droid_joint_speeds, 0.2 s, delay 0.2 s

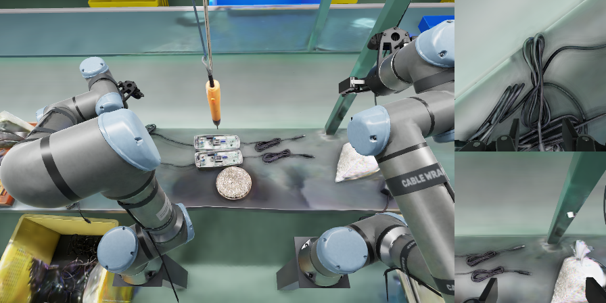R joints -72 -54 -112 -77 82 17, 375 -360 416, 46 0 -89, -1 -100 -1, 88. L joints -63 -94 -118 -58 90 64, 473 398 121, 0 0 -100, -60 -80 0, 48. Camera -139 -12 983, 50 2 -86, 1 -100 -2

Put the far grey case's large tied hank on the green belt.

[0.00, 0.00, 0.00, 0.00, 0.00, 0.00, 0.00, -0.15, -0.23, 0.03, 0.19, 0.00, -0.23, 0.46]
